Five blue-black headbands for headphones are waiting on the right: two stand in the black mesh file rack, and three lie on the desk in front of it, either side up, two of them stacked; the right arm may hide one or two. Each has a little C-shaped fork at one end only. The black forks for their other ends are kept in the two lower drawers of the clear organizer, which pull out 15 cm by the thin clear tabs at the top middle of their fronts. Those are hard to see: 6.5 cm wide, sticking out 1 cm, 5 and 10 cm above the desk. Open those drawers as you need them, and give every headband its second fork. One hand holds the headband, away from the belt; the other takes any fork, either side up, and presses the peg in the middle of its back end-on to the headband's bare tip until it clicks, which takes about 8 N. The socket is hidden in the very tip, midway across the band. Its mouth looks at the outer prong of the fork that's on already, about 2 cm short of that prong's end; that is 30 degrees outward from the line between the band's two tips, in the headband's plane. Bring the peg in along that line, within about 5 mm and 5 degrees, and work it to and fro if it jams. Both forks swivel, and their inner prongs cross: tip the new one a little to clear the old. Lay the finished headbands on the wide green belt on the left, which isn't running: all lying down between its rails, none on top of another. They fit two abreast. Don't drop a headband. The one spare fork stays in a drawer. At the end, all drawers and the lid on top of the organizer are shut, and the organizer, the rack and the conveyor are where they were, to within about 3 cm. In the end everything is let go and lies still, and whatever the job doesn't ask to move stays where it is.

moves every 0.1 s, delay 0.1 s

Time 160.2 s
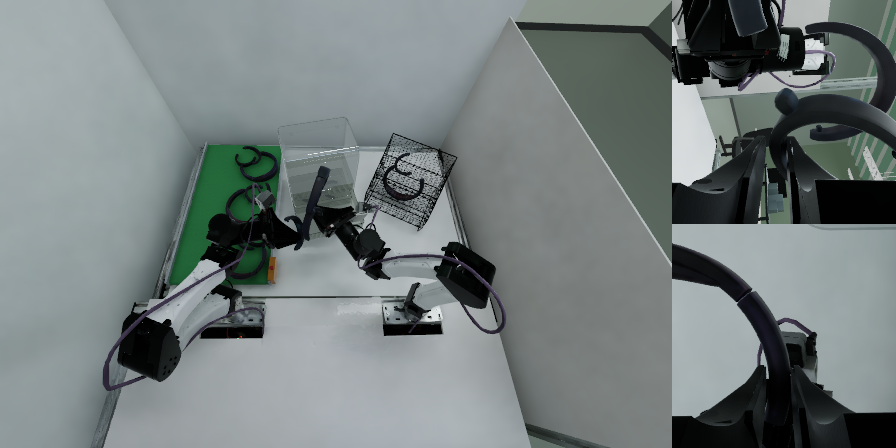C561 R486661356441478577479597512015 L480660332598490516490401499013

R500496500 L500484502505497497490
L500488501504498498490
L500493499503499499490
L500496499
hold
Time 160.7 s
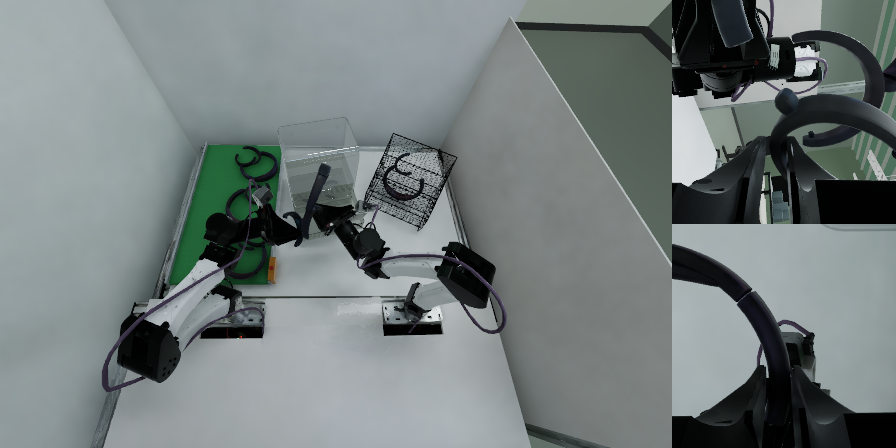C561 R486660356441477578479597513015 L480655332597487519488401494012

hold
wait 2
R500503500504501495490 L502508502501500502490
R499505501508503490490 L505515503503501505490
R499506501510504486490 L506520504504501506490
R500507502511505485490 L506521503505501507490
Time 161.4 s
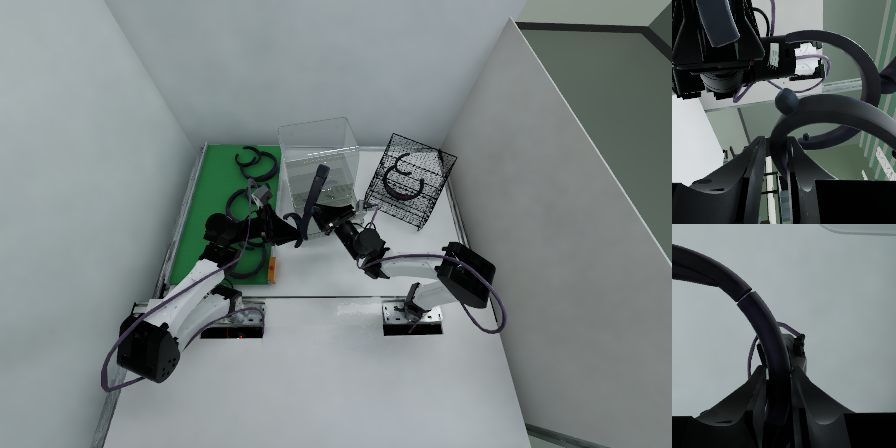C561 R486660356441476578485597518015 L481657332598487518489401488012

R500506502508504488490 L505518503503501506490
R500505501506503491490 L503513501502501504490
R500503501504501494490 L501508500501500503490
R500503501502501497490 L501505500
R500502501 L501505500
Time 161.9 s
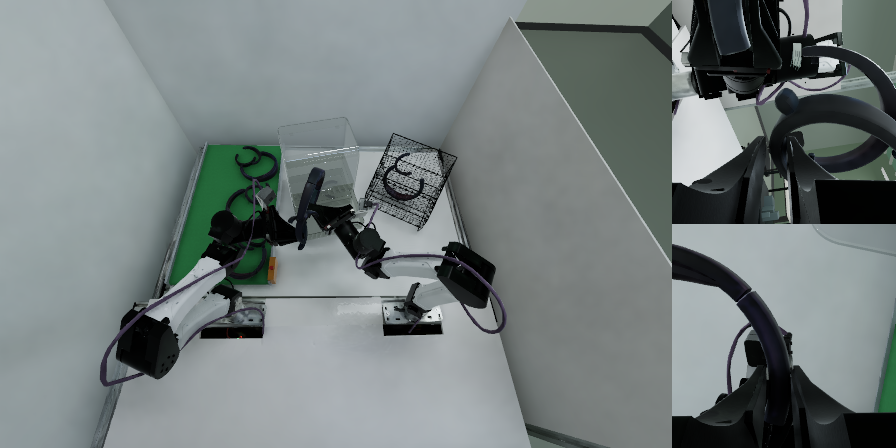C561 R486661357441476578496596526015 L482661333598491517494401485012

L501505501
L500504501
L500503501
hold
hold
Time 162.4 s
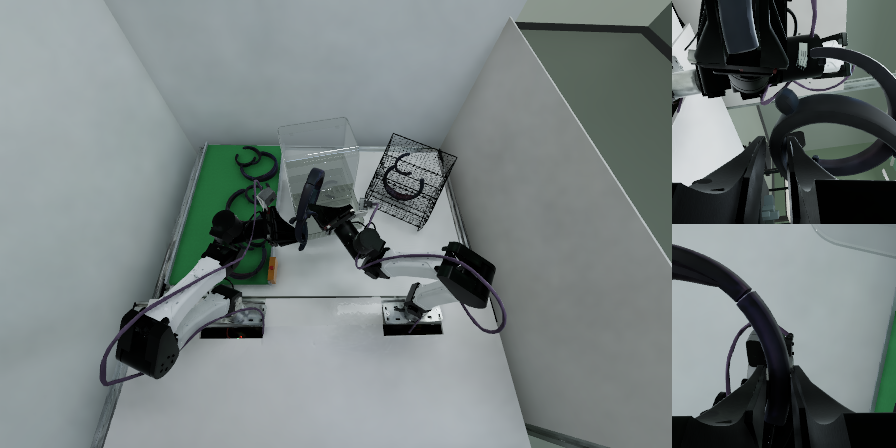C561 R485662357441477578496596526015 L482662333598493517495401486012

hold
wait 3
L501502504
L502505507500498501490
L502505508
L501505508501497501490
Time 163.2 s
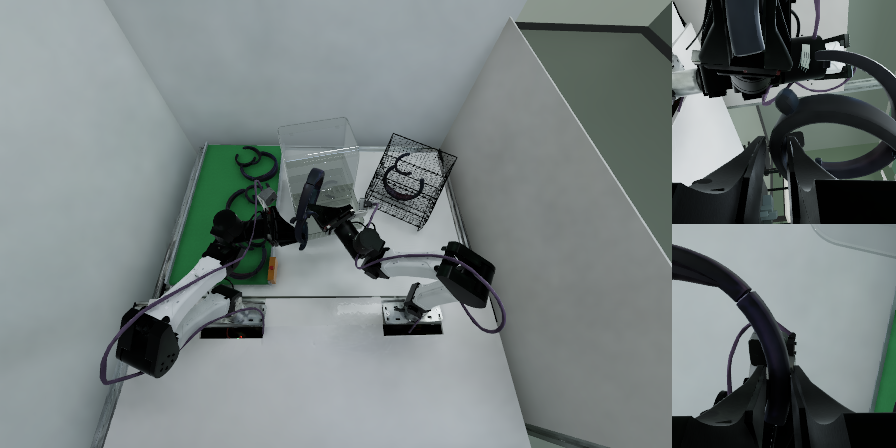C561 R485662357441477578496596526015 L483663334598494518496401487012

L501503508502497501490
L501503508502497500490
L501503507501497500490
L500502505
L500502503
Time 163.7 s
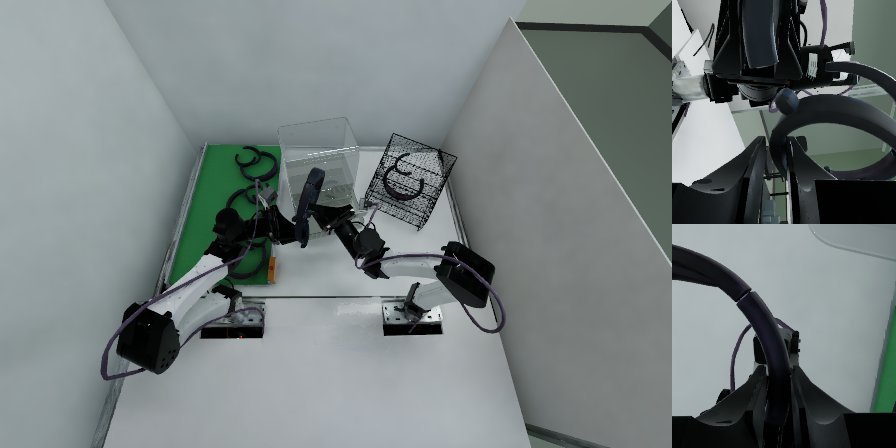C561 R486662357442477578497596526015 L483664336598494520497401486012

L500502503
L500502502
L500502502
L500502502
L500502501
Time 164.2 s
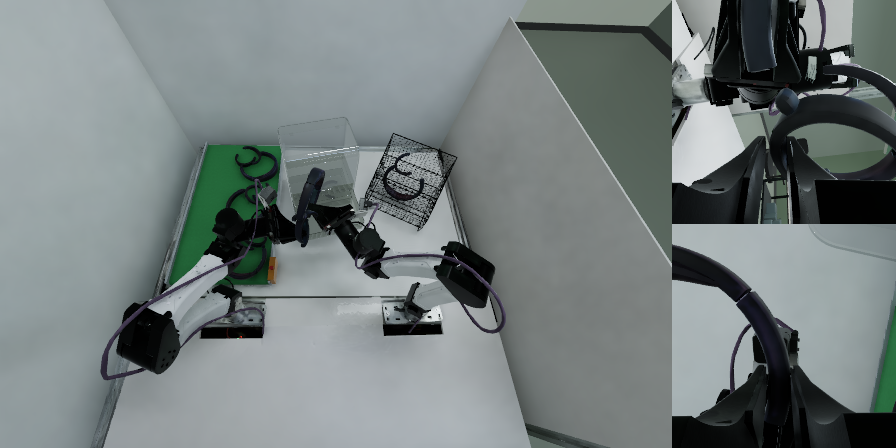C561 R486662357442477578497596526015 L483664336598494521497401486012

L500503500
L500503500
L500503500
L500503500
L500503500
L500503500
L500503500
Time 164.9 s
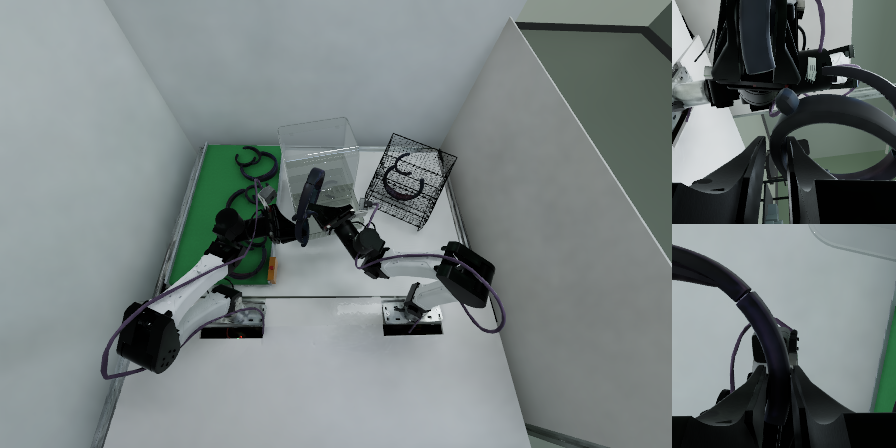C561 R486662357442477578497596526015 L483664337598493521497401485012

L500503500
L500502500
L500502500
hold
L500503502498500501490
L500505504497499502490
L500505504497500502490
L500504503497500502490
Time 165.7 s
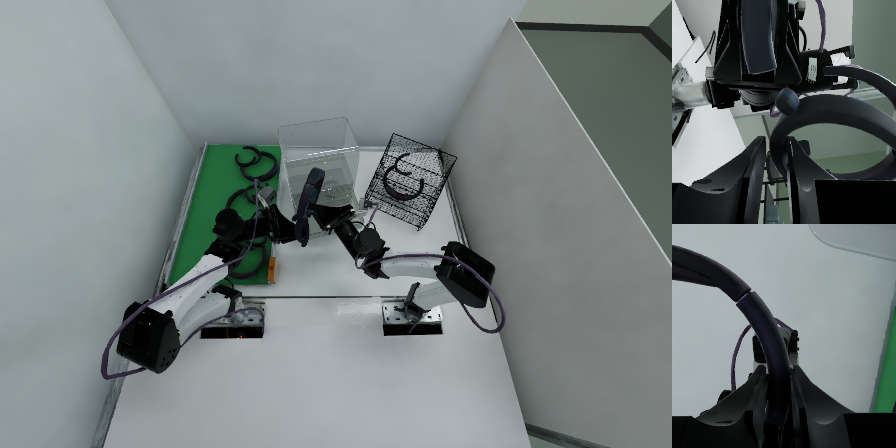C561 R486662357442477578497596526015 L483664337597493521497401484012

L501504502497500501490
L500503502497500501490
L500503502497500501490
L500503502497500501490
L500503502497500501490
L500502501497500501490
R500499499 L499504504499502500490
R500498500500500501490 L498505507500503498490
R501495499501500502490 L498506509500502498490
R503492500501500503490 L499504507500501498490
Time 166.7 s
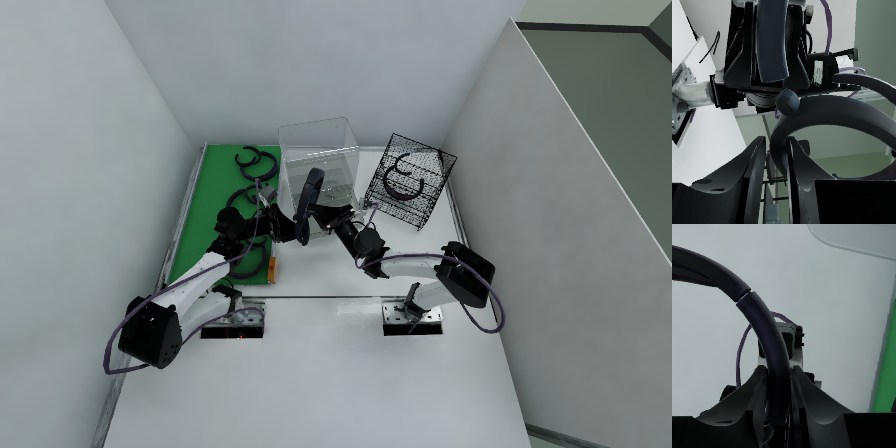C561 R486663358442478578498597526015 L483666339598494519497401485012

R500486494503498506490 L498505509497497499490
R499481491504496507490 L498507513495495500490
R496474484505492509490 L498511517492492501490
R494468478507489511490 L497514522489490501490
R492463473508487513490 L496517525487488502490
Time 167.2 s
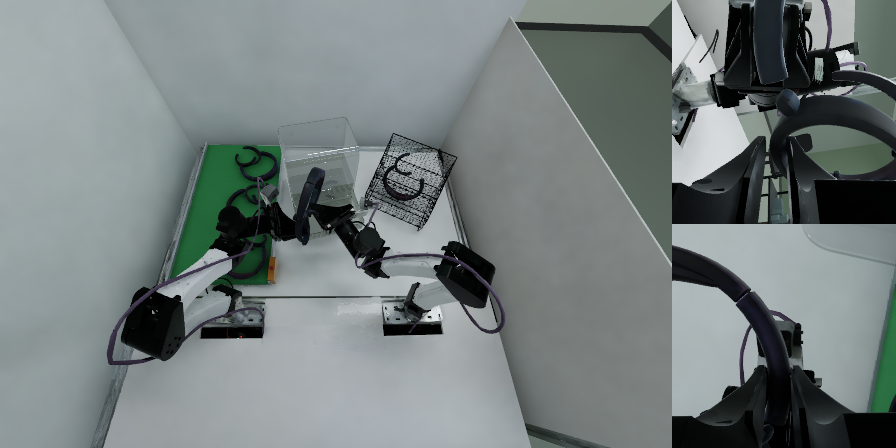C561 R486663358442478579498597526015 L483666339598492518496402483012

R490459468509484514490 L496520528486486502490
R489453462510481516490 L495523532484484503490
R488447457512479518490 L494527535482482504490
R488445455512478519490 L494528536481481504490
R488444454512477519490 L493528537481480504490
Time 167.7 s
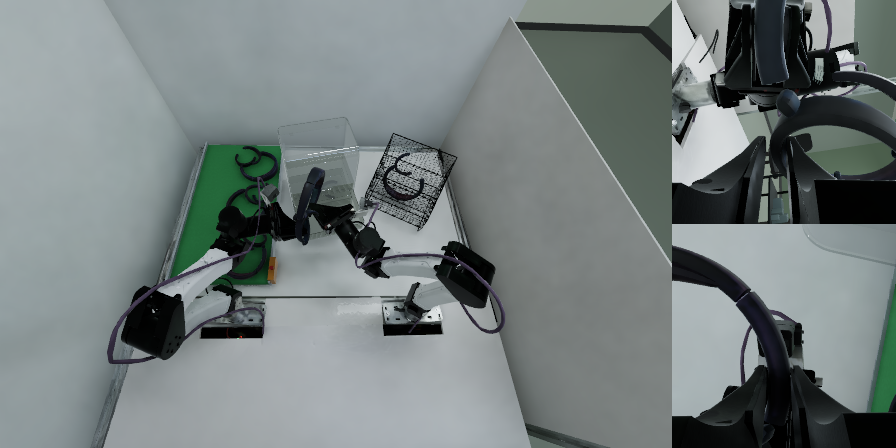C561 R486663358442478579498597526015 L483666339598492518496402483012

R488444454512477519490 L493528537481480504490
R488443454513477519490 L493528537481480504490
R488443454513477519490 L493528537481480504490
R488443454513477519490 L493528537481480504490
R488443454512477519490 L493528537481480504490
R488443454512477519490 L493528537481480504490
R488443454513477519490 L493528537481480504490
R488443454512477519490 L493528538481480504490
R488443454512477519490 L493528537481480504490
R488443454512477519490 L493528537481480504490
R488441451513476520490 L494531541480480504490
R487439448513474521490 L495535545479481504490
R487431441515471523490 L493540549477478505490
R487423433517467526490 L491544554474474506490
R486419428518465528490 L489545554472472507490
R486415424519464529490 L488547555471471507490
R487414423519464529490 L488547555471471507490
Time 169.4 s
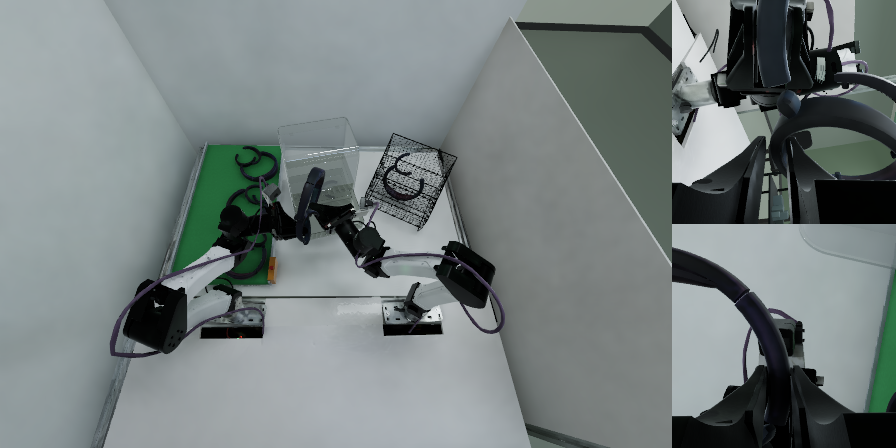C561 R486663359443479579499597525015 L484667340598492517495402482012

R487413423520463530490 L488548556471470507490
R487413423520463530490 L488548556471470508490
R487414423519464530490 L487547555472470508490
R488414425519465529490 L487546554473470508490
R488414425519465529490 L487546555473470508490
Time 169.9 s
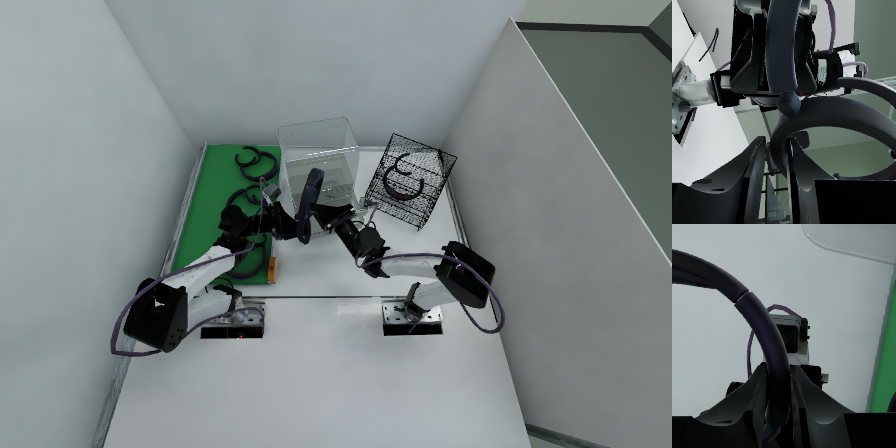C561 R486663358442478578498597525015 L484667340598492517495401484012

R488414425519465529490 L487546554473470508490
R488414425519465529490 L487546555473470508490
R488414425519465529490 L487546555473470508490
R488414425519465529490 L487546555473470508490
R489425435517470526490 L489538547476474507490
R490435446514474522490 L490530539480477506490
R490446456512479519490 L492523532484480504490
R490456466509484515490 L493515524487483503490
R493464473508488512490 L494511521490486502490
R495473481506492510490 L496507517493489502490
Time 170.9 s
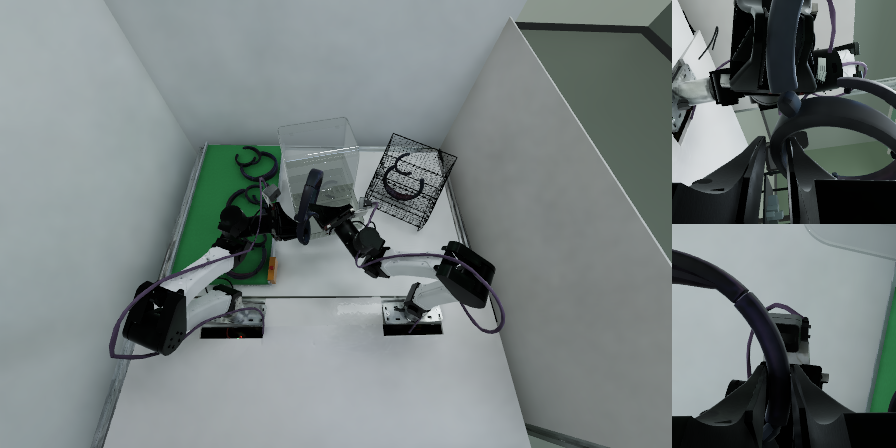C561 R485663357440478577497597526015 L483667339598493517495401486012

R498481489504495507490 L497504513496492501490
R500490496502499504490 L498500508499495500490
R501495500501501502490 L498498505500497500490
R503500503500503500490 L498496501501499499490
R503499503500503500490 L499497502
R503499503500503501490 L499498502
R503499503500503501490 L499498503
R503499503500503501490 L499497502
R503499503500503501490 L499498503
R503499503500503501490 L499498502
R503499503500503501490 L499498503
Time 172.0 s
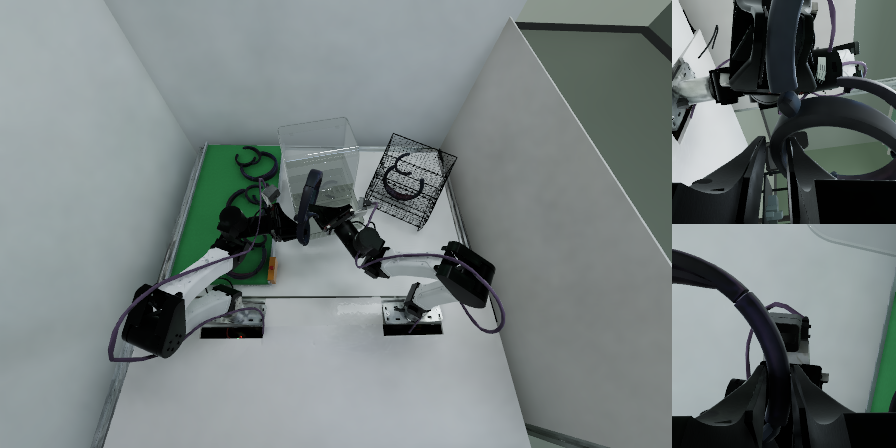C561 R485663357440478577497597526015 L483667339598493517496401485012

R503499503 L499498502
R503499502 L499499502
R502499502 L499498502
R502498502 L499499502
R502498502 L499499502
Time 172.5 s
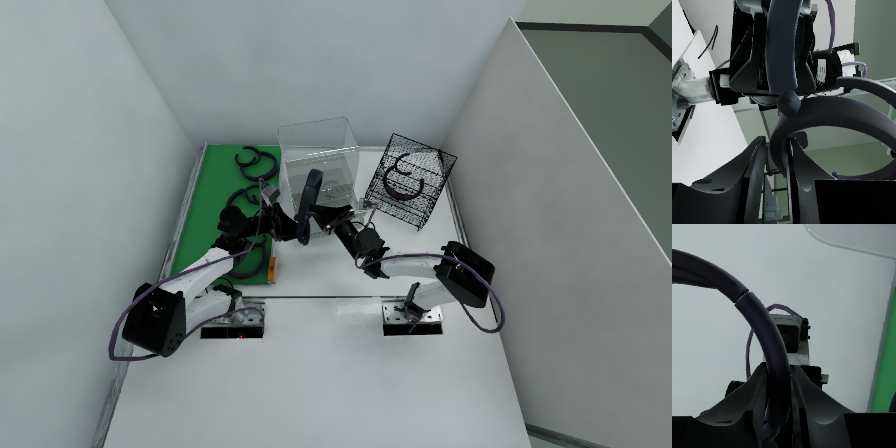C561 R485663357441478578497597525015 L483667339598493517495401485012

R502498501 L499499501
R502498501 L499499501
R502498501
R501500501
R500501500500500500490 L500500500500500500490
L500500500500500500517
L500500499500500500517
L500500499500500500515
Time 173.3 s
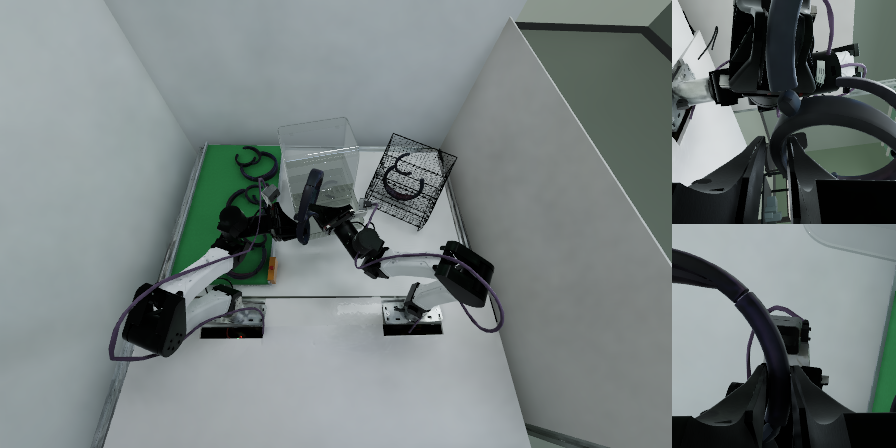C561 R486662357442476578496596526015 L483667341598493520495401486027

R499505500 L502501494500503501500
R498506500498499497490 L502501493500504501500
R498506500498499497490 L502501493500504501500
R498506500499499497490 L502501493501504501500
R498505500 L493498488502507500514
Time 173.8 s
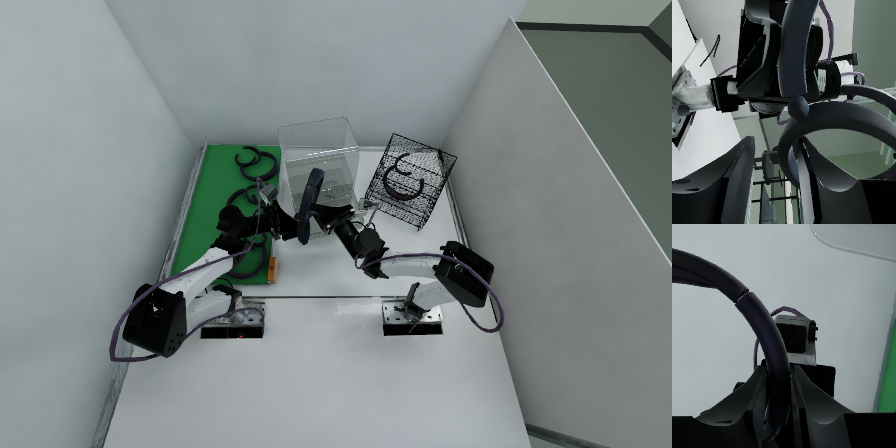C561 R486662357442476578496596526015 L483667341598493521496401487028

R499504500 L484495482504511499514
R499504500 L468490486509508499510
R500503501 L457485490514504499500
L458470498515499498500
L465457501514496498500
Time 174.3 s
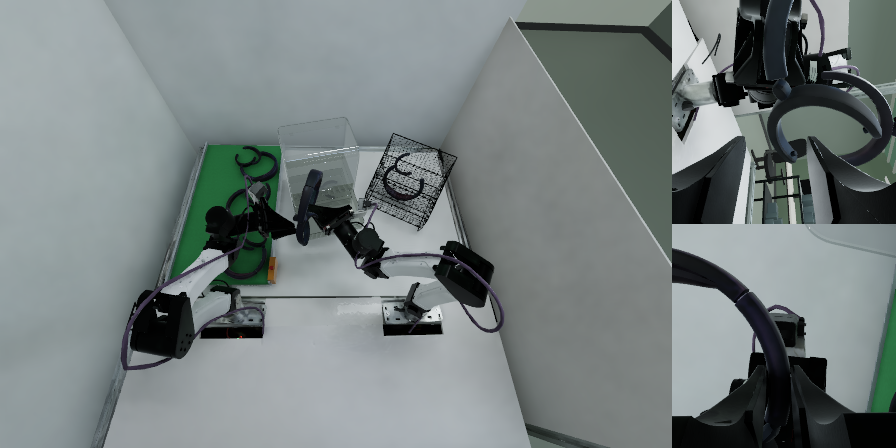C561 R485663357441478577498597525015 L470664343597490523495402482042

L482444502514496499500
L494432504515495499500
L505425503518494500500
L510430507516492500500
L520444508515491500500
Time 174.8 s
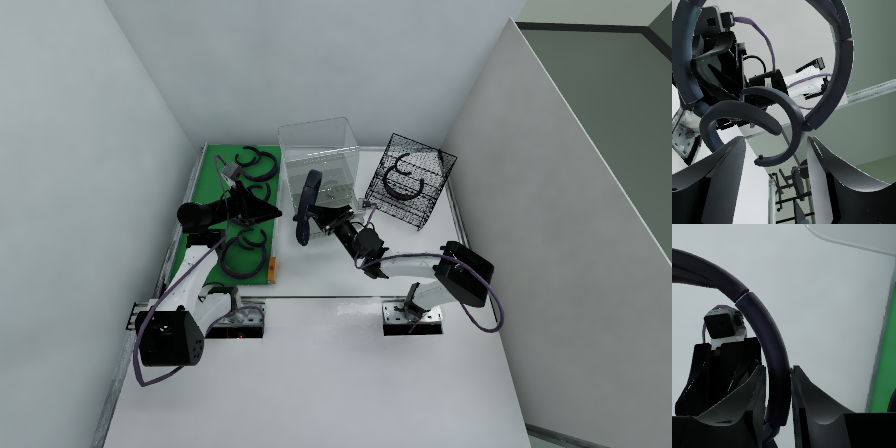C561 R485663357441478577498597525015 L467640344595483527495408461042

L528456508515491500500
L529475503510495500500
L525487499507498500500
L514495501505498500500
L507496502504498500500
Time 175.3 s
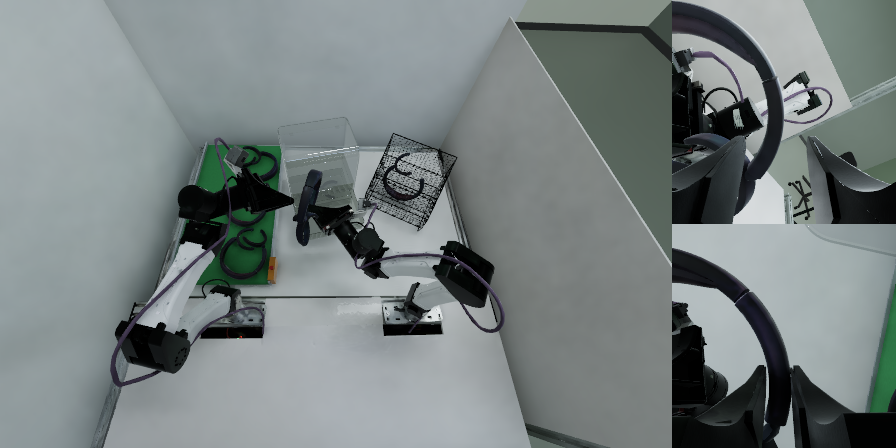C561 R485663357441478577498597525015 L477630342594480526495413451042

L502494503505498500500
L501493502504499500500
L501493500504500500500
L501493500504500500500
L501492499504500499500
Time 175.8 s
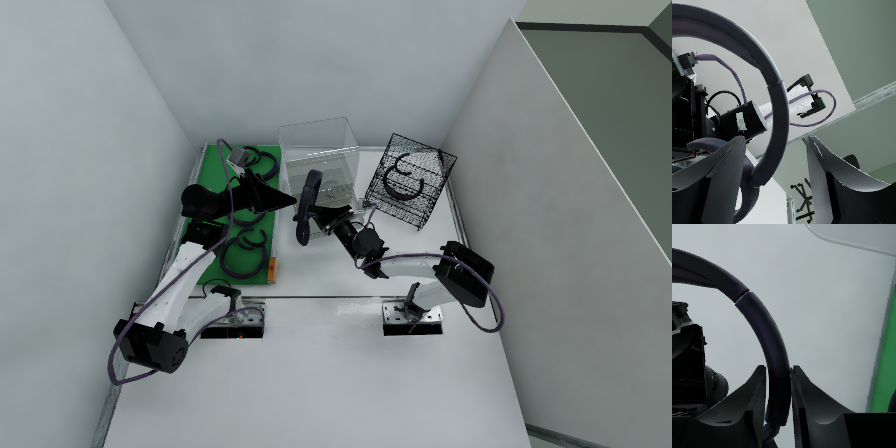C561 R485663357441478577498597525015 L477630343594480528496413450042

L501493499503500499500
L501495498
L501497498
L500498499
hold
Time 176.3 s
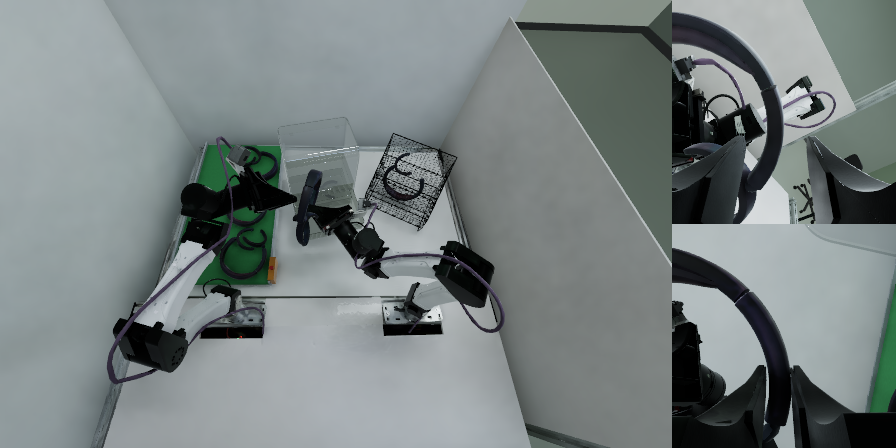C561 R485663357441478577498597525015 L477629343594479527496414449042

hold
hold
hold
hold
hold
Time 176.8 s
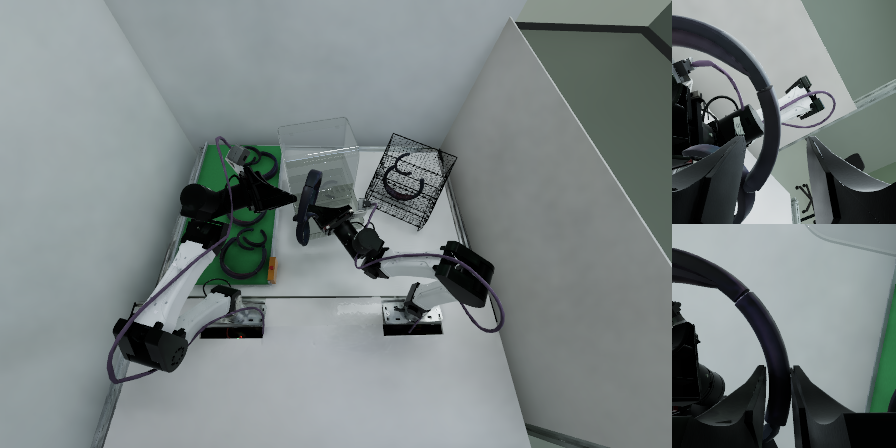C561 R485663357441478577498597525015 L477628343594478527495415447042

hold
L508504504500498500500
L515506508501496500500
L522506505502496500496
L523506503501497500500
L518505499501498500495
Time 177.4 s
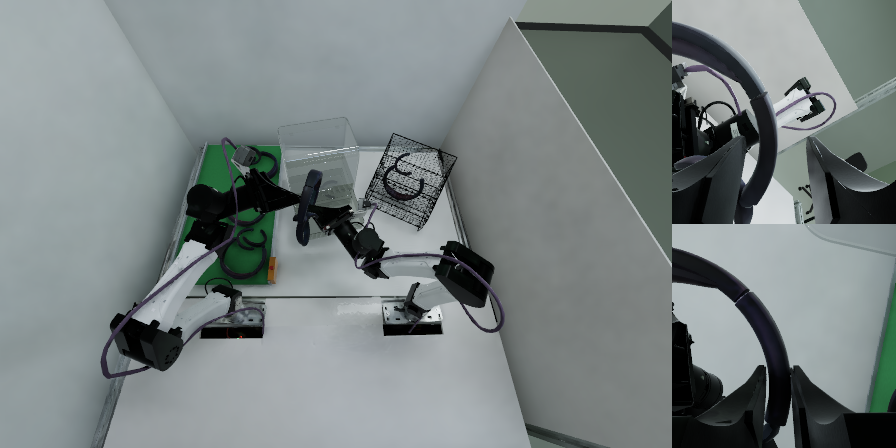C561 R485663357441478577498597525015 L483629342594476526494417445038

L513505498500500501500
L506503498
L503503500
L501503501
L501503501
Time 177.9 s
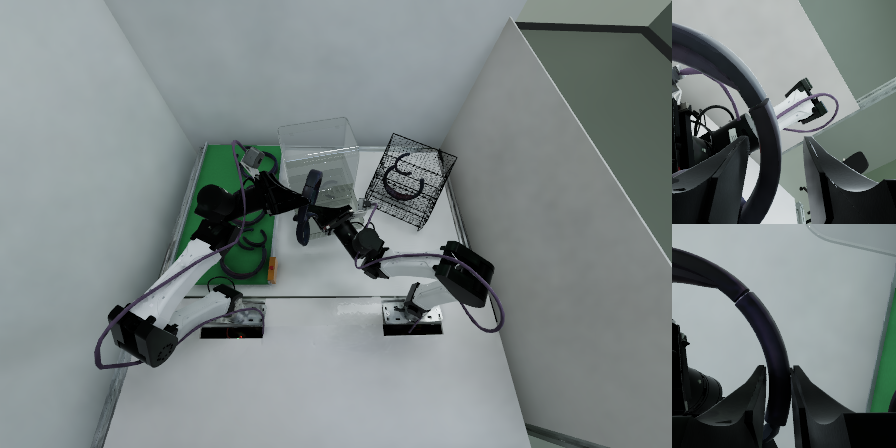C561 R485663357441478577497597525015 L486629342594476526494417444036

L501503500
L501503500
L501503500
hold
hold
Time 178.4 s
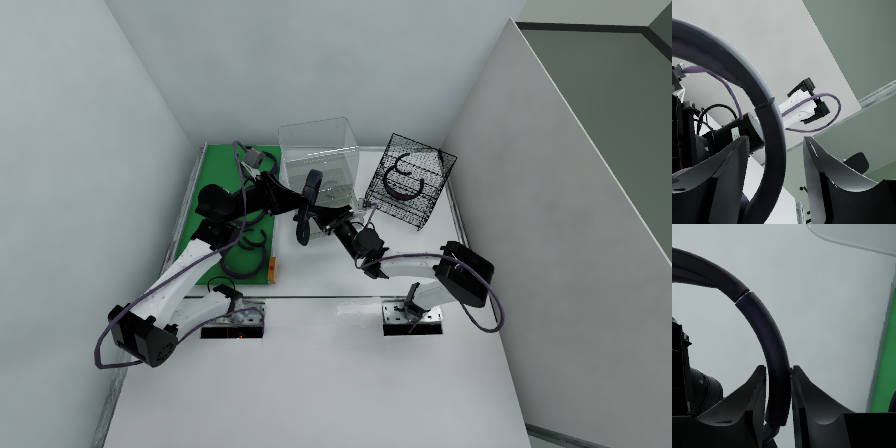C561 R485663357441478577497597525015 L486630342594477526495416445036

hold
hold
hold
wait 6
L500499499500500499464
L500499499500500499464
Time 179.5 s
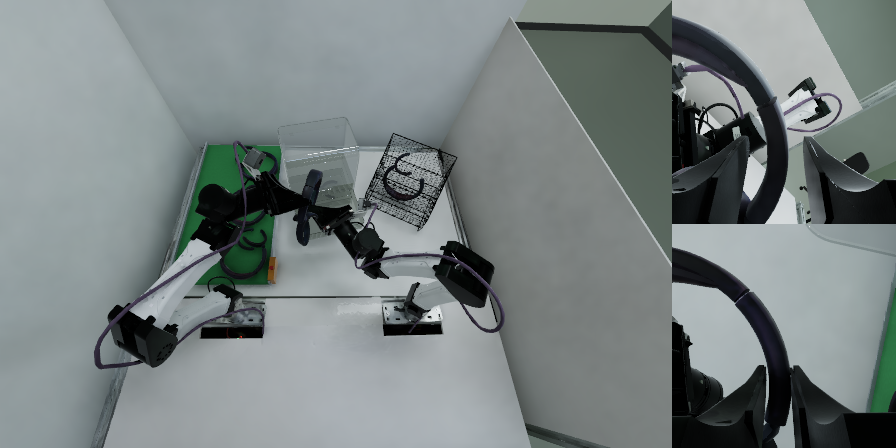C561 R485663357441478577497597525015 L486630342594477526495416446023

L500499500500500499478
L500500499500500500486
L500500499500500500486
L500500499500500500486
R500499500500500501522
R500499500500500501522
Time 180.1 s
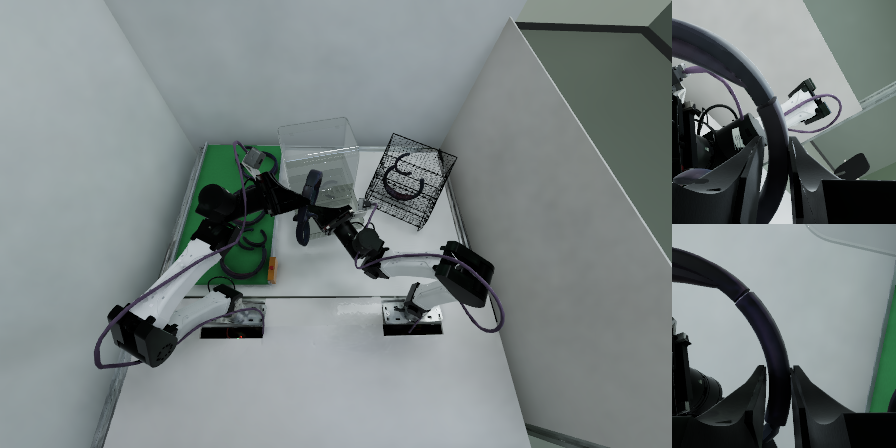C561 R485663357441478577498597526016 L486630342594477527495416445015

R500499500500500501519
hold
R499503500
R499504500
R499504500
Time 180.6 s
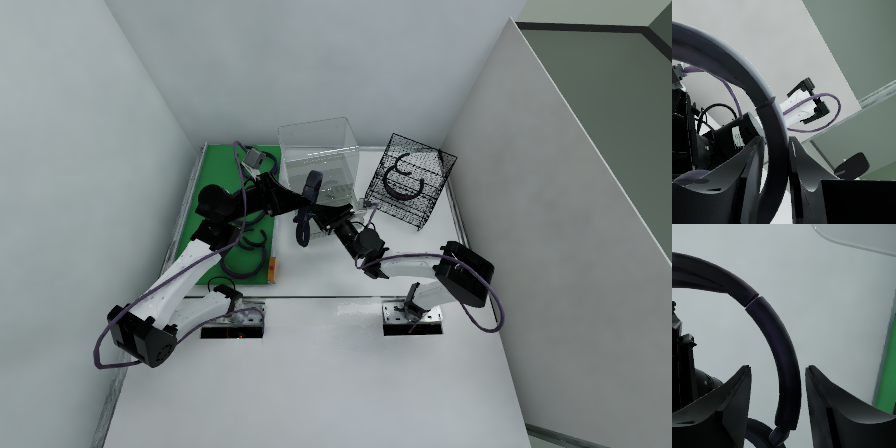C561 R485662357441476577496596526036 L486630341594477526495417445015

R506509496498498496500
R514514492498497494500
R523515491501495489500 L493503509499498503490
R527512493504493484500 L486506518498495506490
R507509512509491474500 L475498537502485512490
R486510527512489464500 L467488553506476516490
